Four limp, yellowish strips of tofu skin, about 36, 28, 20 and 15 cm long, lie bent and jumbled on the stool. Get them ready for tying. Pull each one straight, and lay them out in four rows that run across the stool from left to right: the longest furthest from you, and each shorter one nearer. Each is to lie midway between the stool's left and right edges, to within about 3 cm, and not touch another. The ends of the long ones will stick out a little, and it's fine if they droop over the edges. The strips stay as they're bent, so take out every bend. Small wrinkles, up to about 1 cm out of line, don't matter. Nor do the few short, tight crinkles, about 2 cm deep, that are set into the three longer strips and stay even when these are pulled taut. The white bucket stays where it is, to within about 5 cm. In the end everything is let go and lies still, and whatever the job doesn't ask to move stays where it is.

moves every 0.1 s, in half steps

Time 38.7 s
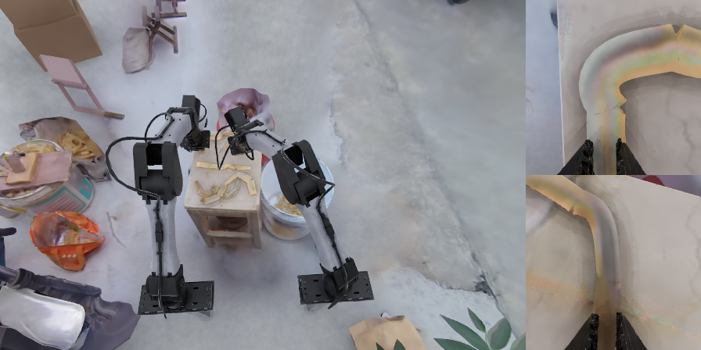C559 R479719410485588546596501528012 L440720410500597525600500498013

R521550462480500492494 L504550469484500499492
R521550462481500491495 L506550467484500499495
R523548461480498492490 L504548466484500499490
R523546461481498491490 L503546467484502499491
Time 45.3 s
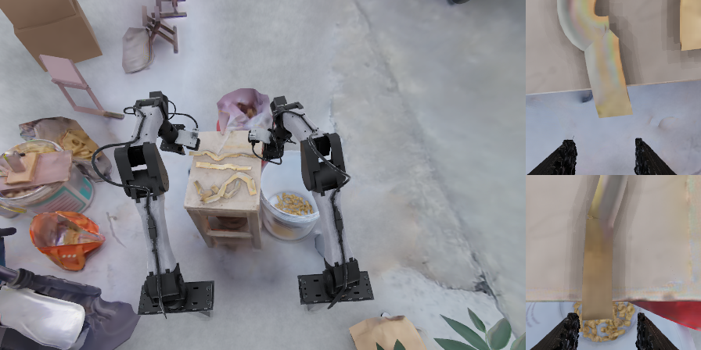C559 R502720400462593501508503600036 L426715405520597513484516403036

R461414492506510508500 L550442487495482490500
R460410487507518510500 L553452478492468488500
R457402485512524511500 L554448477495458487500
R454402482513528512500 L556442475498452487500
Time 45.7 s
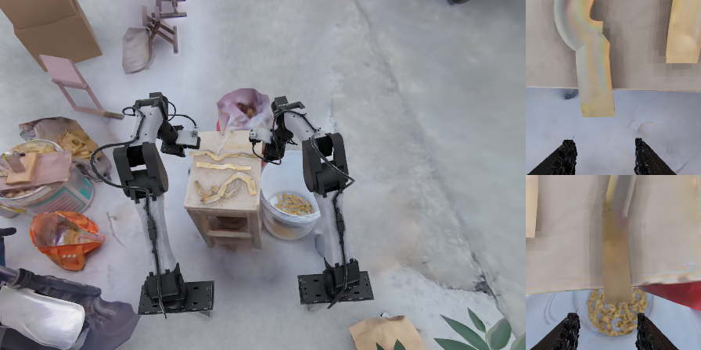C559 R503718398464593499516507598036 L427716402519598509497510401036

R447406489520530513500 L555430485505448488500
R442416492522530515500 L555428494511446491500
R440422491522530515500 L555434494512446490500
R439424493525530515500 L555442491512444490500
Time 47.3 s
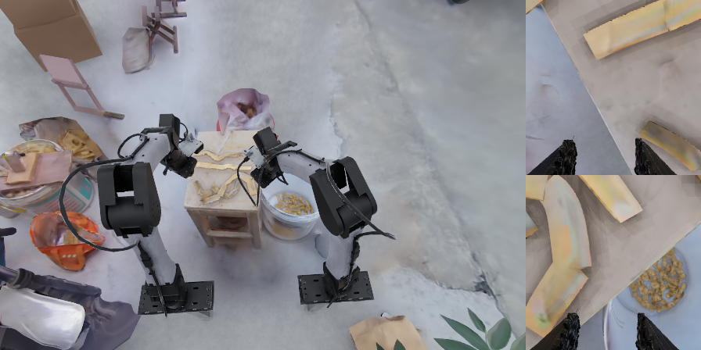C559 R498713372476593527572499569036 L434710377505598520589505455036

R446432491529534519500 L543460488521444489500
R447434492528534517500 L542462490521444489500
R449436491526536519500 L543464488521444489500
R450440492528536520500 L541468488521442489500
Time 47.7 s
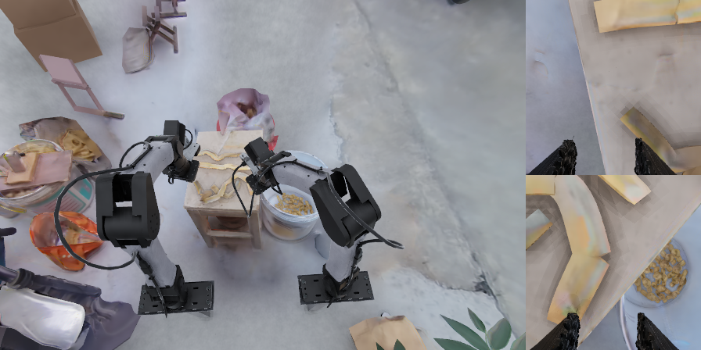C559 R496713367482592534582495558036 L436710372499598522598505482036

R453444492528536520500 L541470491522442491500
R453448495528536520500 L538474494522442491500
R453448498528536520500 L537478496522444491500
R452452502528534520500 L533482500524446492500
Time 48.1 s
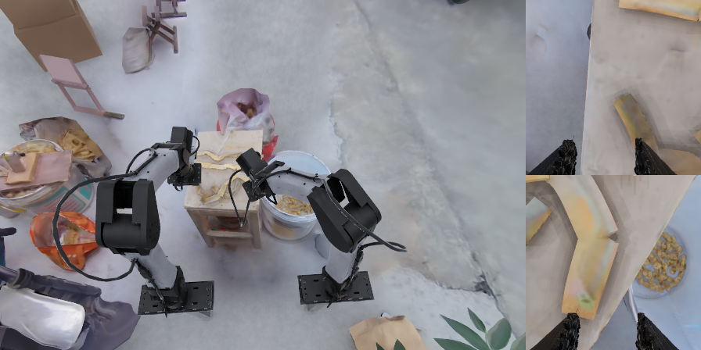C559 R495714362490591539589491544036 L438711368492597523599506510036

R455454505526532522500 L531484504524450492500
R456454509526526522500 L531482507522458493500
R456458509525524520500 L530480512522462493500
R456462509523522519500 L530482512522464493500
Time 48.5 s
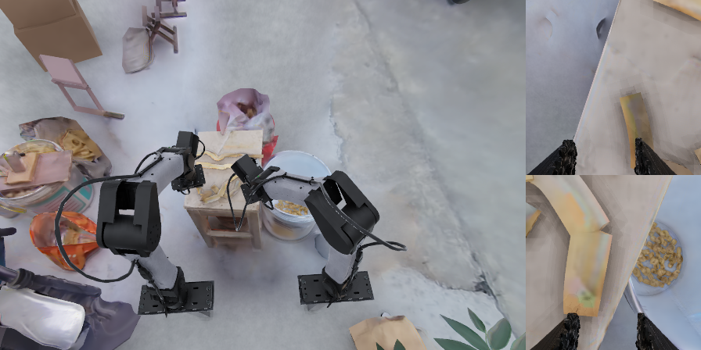C559 R495715361495590544594490532036 L438713366486596523595506531036

R455464507522520520500 L530482509521470492500
R456468506521516519500 L530482509520476494500
R458472507519514518500 L532482510520480494500
R456470506518508516500 L532478513517488494500
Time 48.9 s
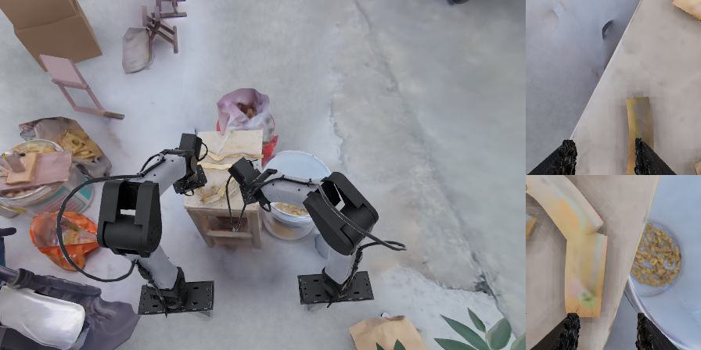C559 R495714361498588547597490524036 L438714366483596524590505543036

R456470509516504515500 L532478513517494494500
R458472507513502515500 L530476512515498495500
R456472506513500515500 L530476512515500495500
R456472506513500515500 L530478512514502494500
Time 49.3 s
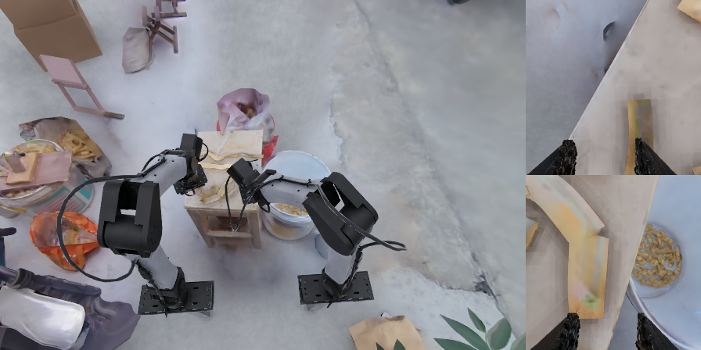C559 R494714361498588548597490522036 L438714366482595524589505546036

R461474507513500512500 L532478510514502494500
R473476508510500509500 L527478512513502495500
R485480511507502507500 L519482509510502495500
R492484509506500505500 L509490505
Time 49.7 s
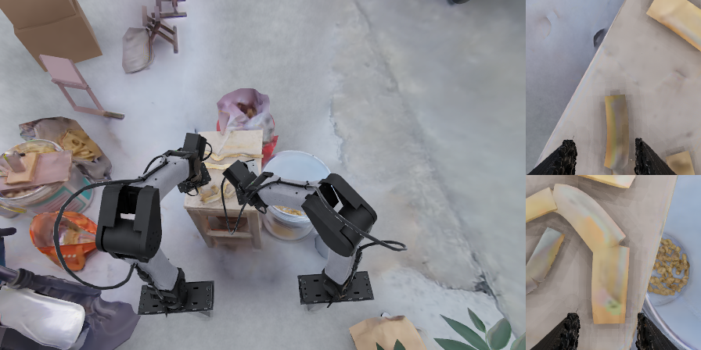C559 R490713362494585552597493522036 L441711367484594530589501545036

R493486507
R493486505
R496488502
R496490502
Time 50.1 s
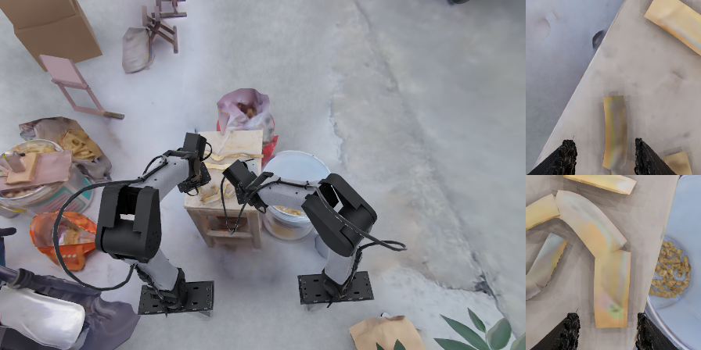C559 R490712362494585553597494522036 L441711367484594530589501545036

R496490502
R497490503
R499490501
R499492501
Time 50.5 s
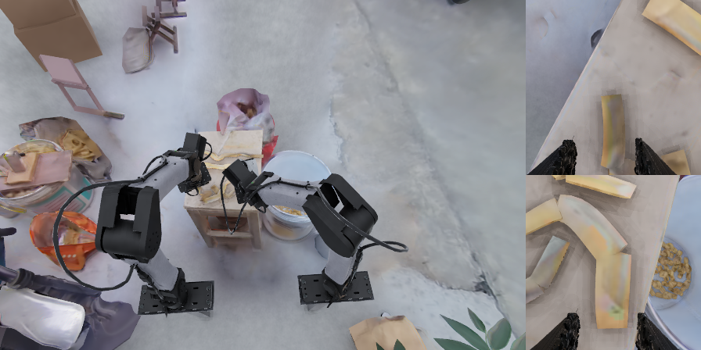C559 R490711362493584553597494522036 L442711367485594530589500545036

R500496500
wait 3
R500506500 L499506501
R499510504 L497510503
R498522509 L497522506500498500500
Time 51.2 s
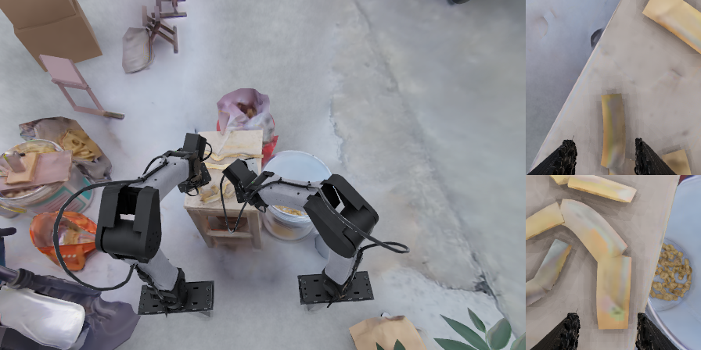C559 R489711363492584554597495522036 L442712367485594530589500545036

R496532513 L498532511500496500500
R498546511 L500544508
R500562508 L500556506
R506574500494500495500 L500564500496496502500
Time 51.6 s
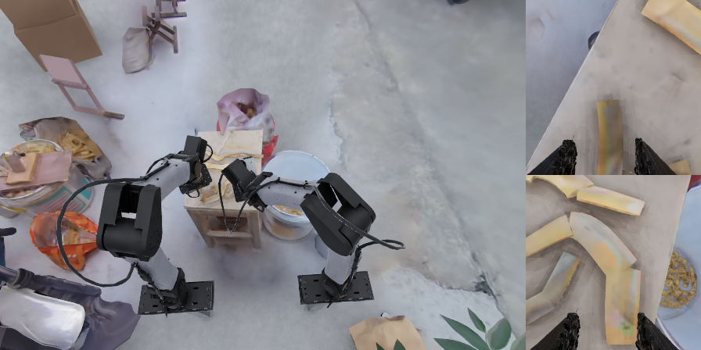C559 R487712365490582556597497522036 L442715368485594531589499546036

R511580491493500493500 L500564497496496502500
R516580485493500493500 L501558501
R519580485493500493500 L501552501
R518570487493500493500 L503544503
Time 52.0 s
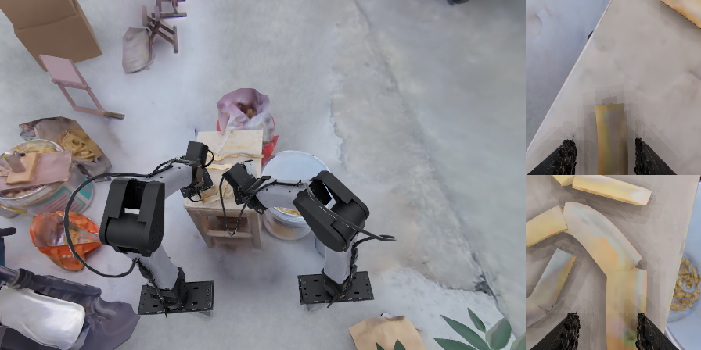C559 R487716365490582557598497522036 L442720368485593532589498546036

R516564485490500493500 L503544497
R518564481488500492494 L501544490492498503500
R519564479487500491494 L501544487490498502500
R520566478487500491488 L501546484487498502490
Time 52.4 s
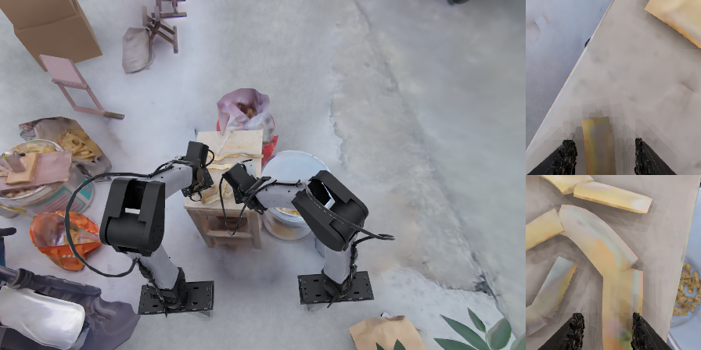C559 R487716366490580559598497521029 L442720369485592535588497547034

R522566476487500491491 L501546482487500502490
R520566475484500491487 L502546483487500502484
R520566475484498491492 L504546481486500501489
R519564474484498491490 L504546481486500501486
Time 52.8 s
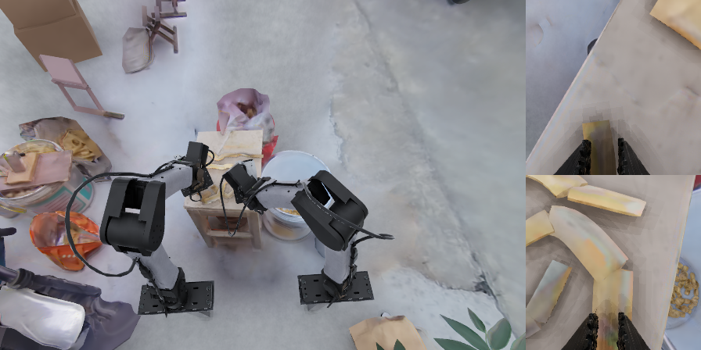C559 R487716367491579560598496520013 L441720369483592535588498547015

R517566472483498492493 L505546483487500499492
R516566471483498492495 L506546481487500499494
R514566470480496492500 L506544481486500498495
R516564468480496492496 L506542481486500498490
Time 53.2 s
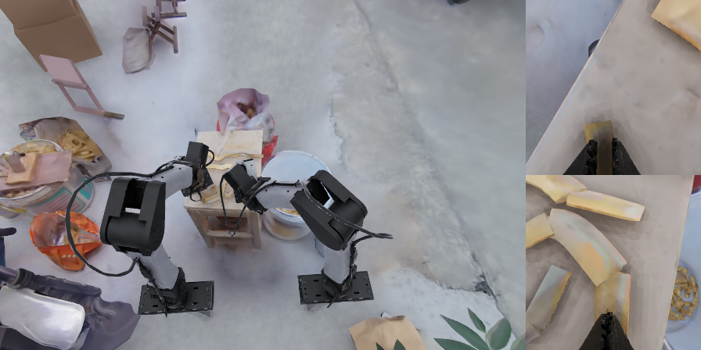C559 R487716367491578561598496520001 L441720370482592536588498548011

R517560467478496491500 L506540481486500498491
R523540467480494489500 L505518480486500498491
R526510469483492489500 L502498480486498498491
R532470475484486491500 L496466480486492498491
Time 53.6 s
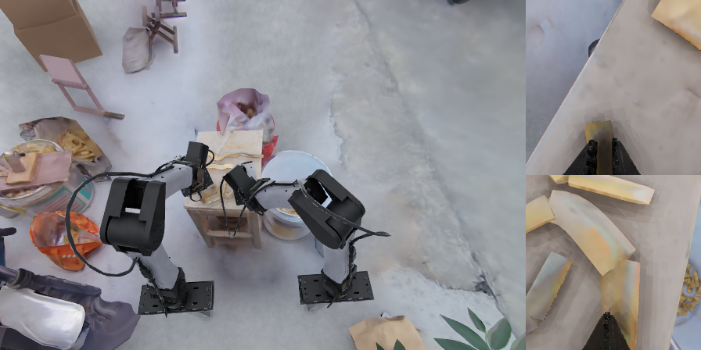C559 R487719365490581557597495523000 L441720369483592534588499548011

R536438476486478492500 L488434483487486496491
R545418481490468493500 L474412490493476496491
R549414488491458495500 L463396499501468496491
R553434487490448493500 L452404499503462497491
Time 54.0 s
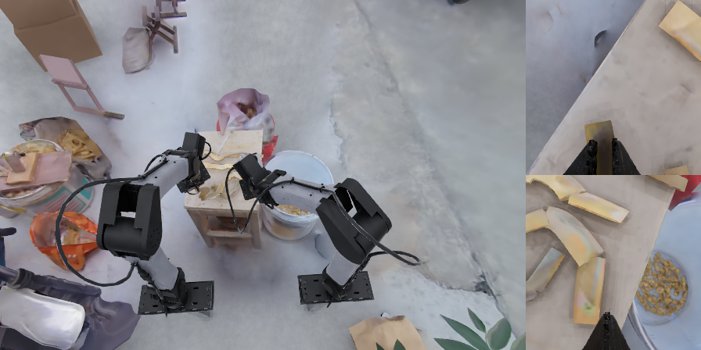C559 R494705365484582556594495534000 L439710368483594530583498556011

R553454481488442489500 L446420496503458497491
R547474481488436489500 L448440501500456497491
R540486483487432491500 L448450506503454497491
R532496494488432492500 L453458527506454497491
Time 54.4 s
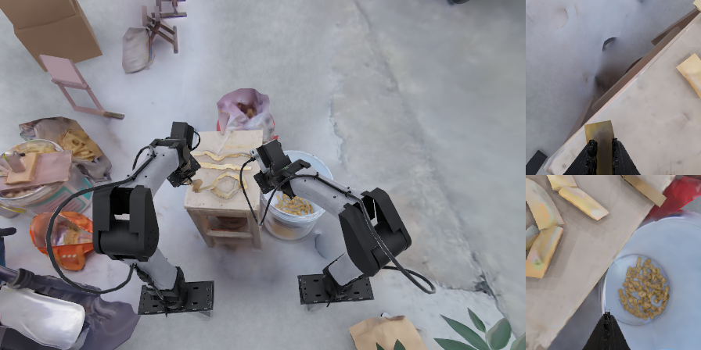C559 R503700367476584549582491556000 L433703369480594527570494571011

R523496505491430495500 L455472540506454497491
R507490528496430496500 L461486562506454497491
R499496545497430497500 L465498574506454497491
R493510529493446499500 L471498555504464498491
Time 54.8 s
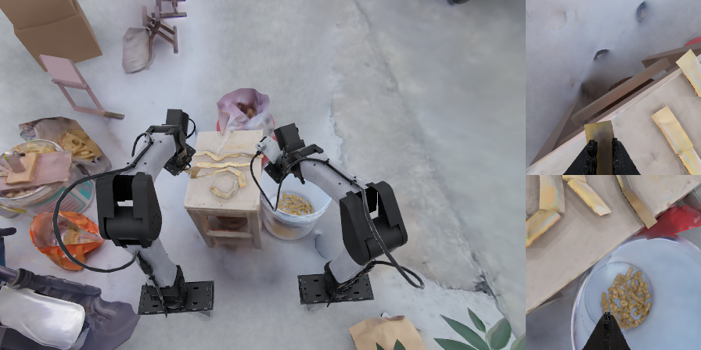C559 R507697375467585542564487576000 L429701379479594527555488583011

R494518527491450498500 L473496559507466501491
R493514534490450499500 L473492568507466501491
R493508543492456500500 L473492573507468501491
R498512550493456502500 L472498578510466501491
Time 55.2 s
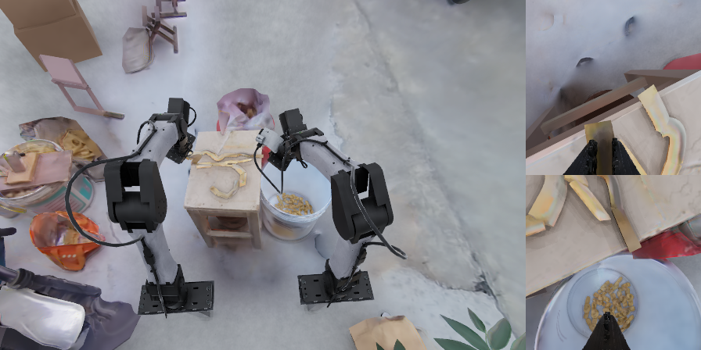C559 R507698385463585537548484586000 L429700391478593529543482588011

R497516544492454500500 L469502575509466502491
R495516541490458502500 L470502568507468501491
R498522547490458502500 L470506571507468501491
R499528545489458500500 L470510568507466501491
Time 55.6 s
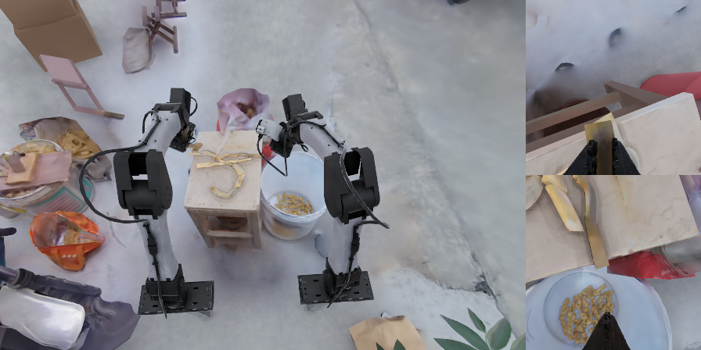C559 R508698397459586532531480593000 L428701403477592532531476592011

R499528540489460503500 L470512559507468504491
R499542537487460502500 L470524556506468505491
R497550535486460503500 L468532552506466505491
R495550528485464505500 L471532549506470505491
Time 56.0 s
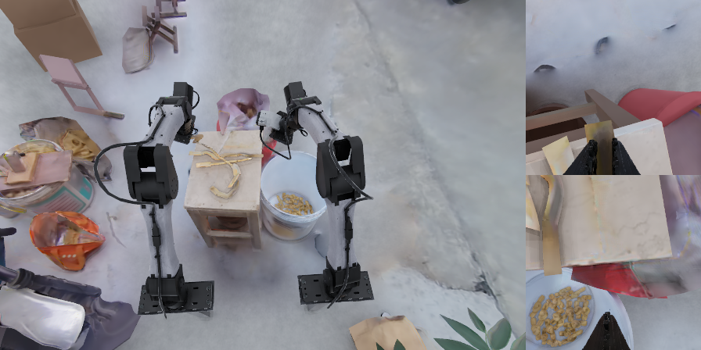C559 R508700408457586528517477596000 L427703412475591534520471594011

R498560517485468505500 L473540538503472506491
R500562503482472505500 L476542529502476507491
R499560499483476506500 L477540525502480507491
R497554494483480506500 L477536519502482507491
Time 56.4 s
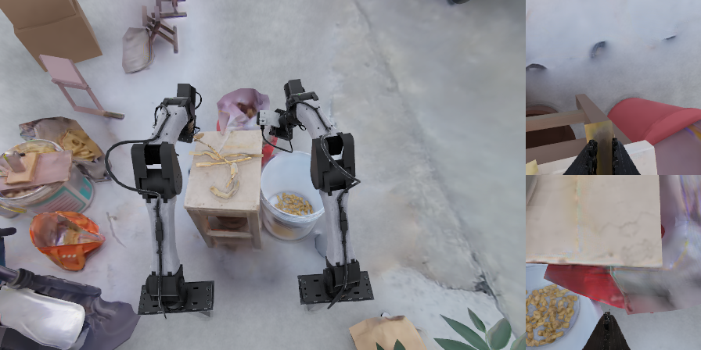C559 R508707416456587523503476597000 L425711417472591532510469595011

R499550486482484508500 L478532518502486507491
R499546483482488508500 L480526519503488508491
R499544480483492509500 L480522519506490508491
R499544480483494509500 L481520518506490508491
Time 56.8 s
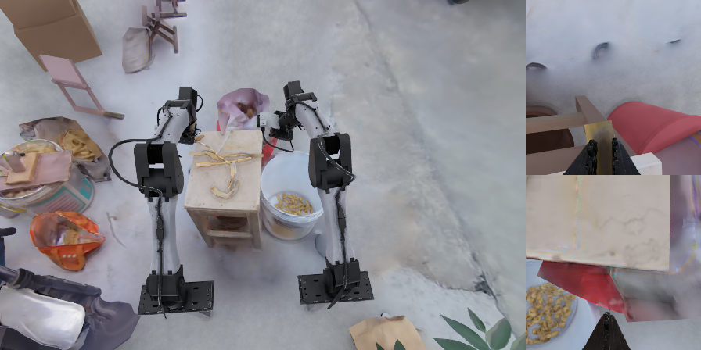C559 R508710417455587521498476597000 L425714418471591531507470595011

R498542482483494509500 L479522516503492508491
R499542483483494509500 L479526511500492508491
R499544483483496509500 L480530506500494508491
R499540480483498509500 L482528508500494508491
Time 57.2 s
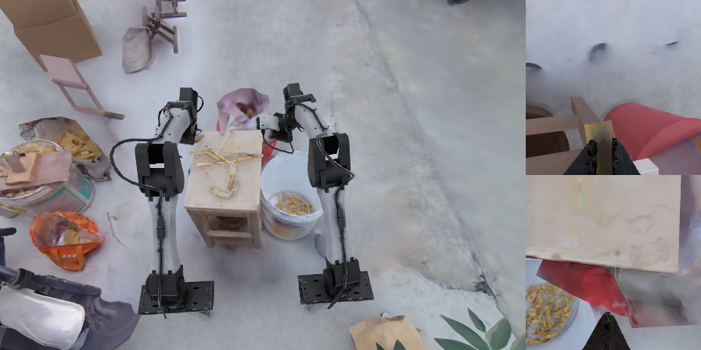C559 R508713417455587519496477597000 L425716420471590533505468594011

R499534480485498511500 L480524506500494508491
R499532480485498511500 L480522504499494507491
R499532477483498509500 L480522501498494509491
R501532479483498509500 L482524499498494509491
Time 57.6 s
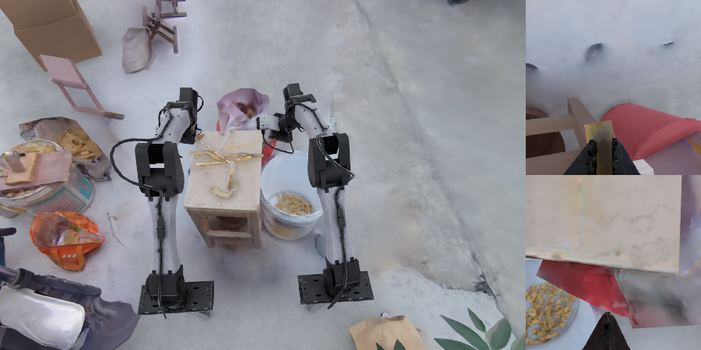C559 R508713417455587519496477597000 L425715420471590534505466594011

R501532479483498509500 L482524499498496509491
R501532479483498509500 L482524499496496507491
R499528483486498509500 L484522496496496507491
R498518485489498506500 L491516498496498504491
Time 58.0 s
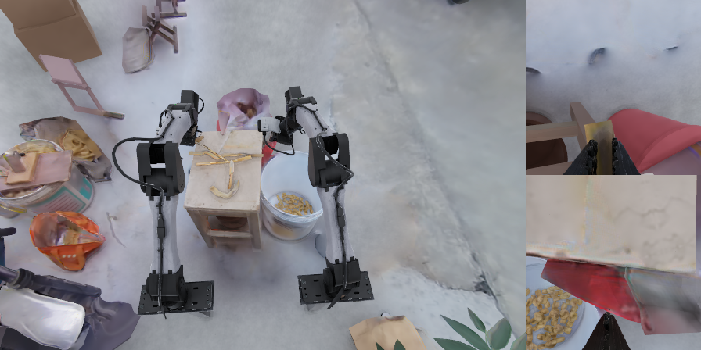C559 R508717416453587515497481598000 L424719420468589532505468595011

R495504487493498505500 L494500500
R495498490 L497492503
R498496496 L499490504
R499496499 L500492503
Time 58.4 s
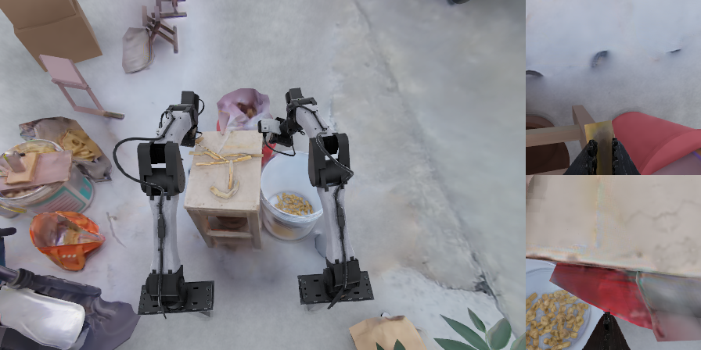C559 R508718415451586513496483599000 L423719420467589531505469595011

L500492503
R501496501 L500492503
R500496503 L500492503
R500496503 L500494503
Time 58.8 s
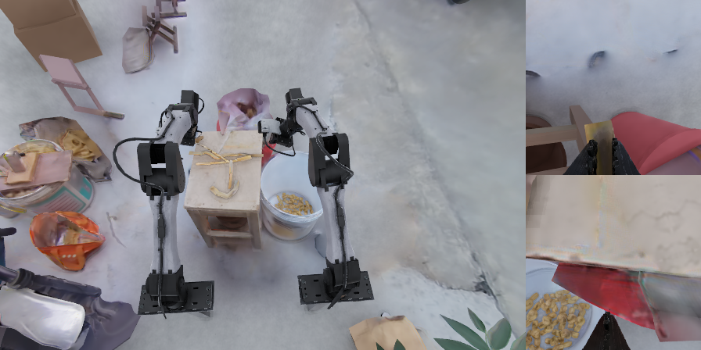C559 R508718415451586512496484599000 L423719420467589532505468594011

R500496503
R500496503 L500502494
R500496503 L500504494
R500496503 L501504496
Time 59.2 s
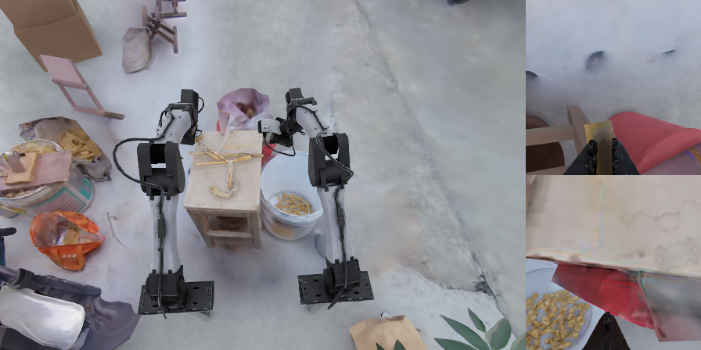C559 R508718415451586512496484599000 L423718421467588533505467594011

L501504496
L500504497
L500504497
L500504497
L500504497
R500492500500500500514 L500504497
R500484500500500500506 L500504497
R499470499500506500506 L500504497
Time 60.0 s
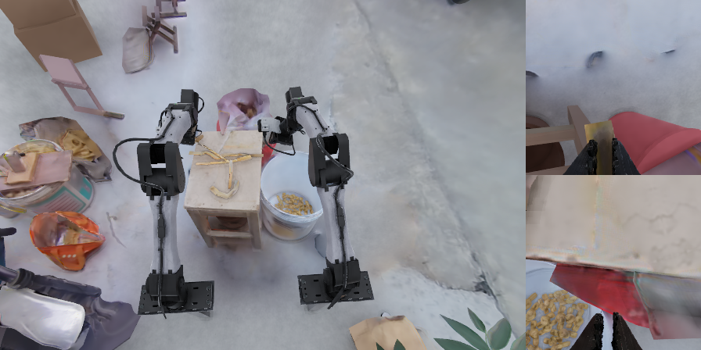C559 R507717415451586513496483598007 L423718421467588533505467594011

R497458494499510501500 L500504497
R492450485496522504506 L501504499
R488436481496534507500 L501504499
R479430473499544510505 L501502499
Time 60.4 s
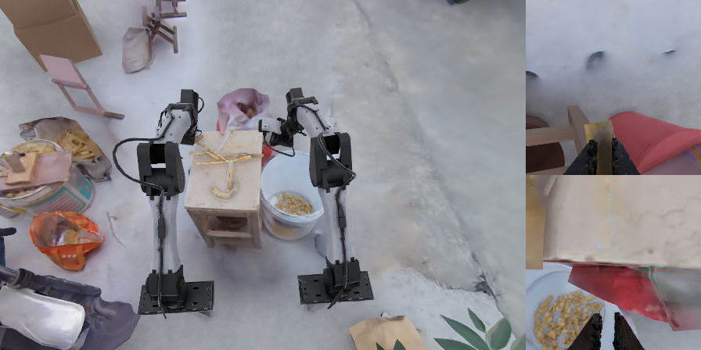C559 R508715411451587511505490599011 L423718421467588533505467594011

R465424479506550511500 L501504499
R452434478510554512507
R447446478512558514506
R445458477513562515511
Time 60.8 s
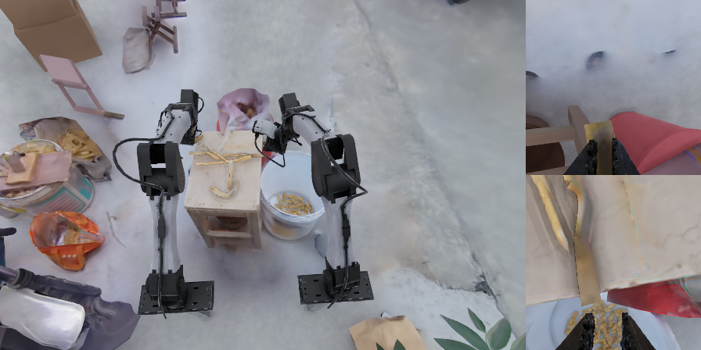C559 R501710401452586519527494596021 L423718421467589533505467594011

R445462480516564515508
R443460480519566515512
R441456478520566516508
R441454478523566519511
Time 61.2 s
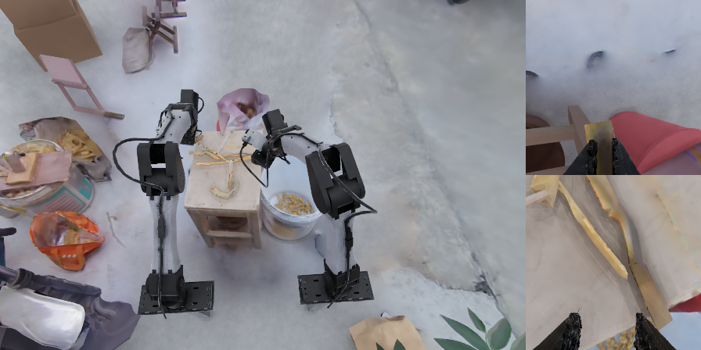C559 R492711390456585529550496587036 L423718421467589533505467594011

R444452478523568519507
R447452478525570520509
R448452479526570522505
R453454481526572522500
